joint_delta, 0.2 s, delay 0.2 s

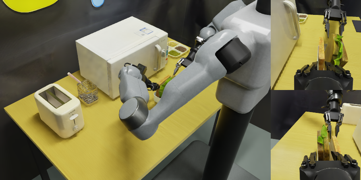R joints 23 35 -107 90 50 34 -30, 369 -70 109, -5 88 -48, 98 13 14, 48. L joints 29 -39 27 -95 -23 16 46, 407 50 95, 8 -77 -64, -99 -12 2, 24. Camera -313 924 1018, 54 -54 -64, -70 -71 0

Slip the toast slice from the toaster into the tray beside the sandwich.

R543400527510511496387501 L495587463448454494541501
